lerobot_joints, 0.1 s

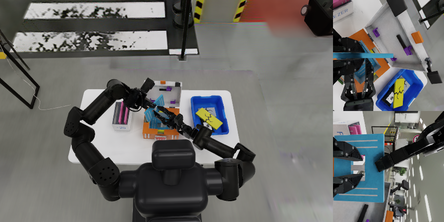R joints -30 -39 62 -103 -35 -8 -7, 493 51 238, 67 74 -5, 74 -67 10, 31. L joints -78 41 -59 -96 118 77 40, 499 74 295, 35 -37 -86, -67 -74 5, 12. Camera -129 30 1339, 49 -3 -87, -3 -100 2
{"right_j1.pos": -29.7, "right_j2.pos": -39.3, "right_j3.pos": 62.0, "right_j4.pos": -102.9, "right_j5.pos": -35.0, "right_j6.pos": -7.5, "right_j7.pos": -7.0, "right_grip.pos": 30, "left_j1.pos": -77.6, "left_j2.pos": 41.3, "left_j3.pos": -59.2, "left_j4.pos": -96.5, "left_j5.pos": 118.1, "left_j6.pos": 77.0, "left_j7.pos": 39.9, "left_grip.pos": 12}

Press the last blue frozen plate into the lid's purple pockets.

{"right_j1.pos": -30.7, "right_j2.pos": -37.5, "right_j3.pos": 62.1, "right_j4.pos": -100.8, "right_j5.pos": -35.0, "right_j6.pos": -7.3, "right_j7.pos": -6.0, "right_grip.pos": 0, "left_j1.pos": -77.6, "left_j2.pos": 41.3, "left_j3.pos": -59.2, "left_j4.pos": -96.5, "left_j5.pos": 118.1, "left_j6.pos": 77.0, "left_j7.pos": 39.9, "left_grip.pos": 0}
